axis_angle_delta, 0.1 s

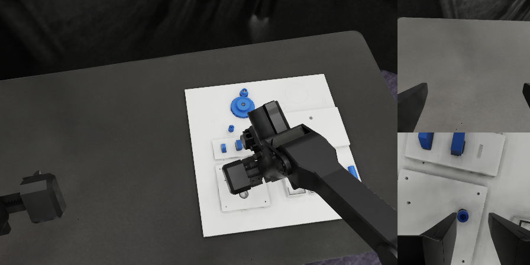R 353 -186 63, 26 2 -96, 12 -99 1, 29. L 354 253 273, 74 2 -67, 1 -100 -2, 86. Camera 152 -6 757, 41 -8 -91, -22 -98 -1

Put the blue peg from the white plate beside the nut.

right position: 0.5 -0.8 0.2; rotation: 0.10 -0.28 -0.96 1.3; gripper: 3.0
left position: 0.0 0.0 0.0; rotation: -0.12 -0.97 -0.20 0.1
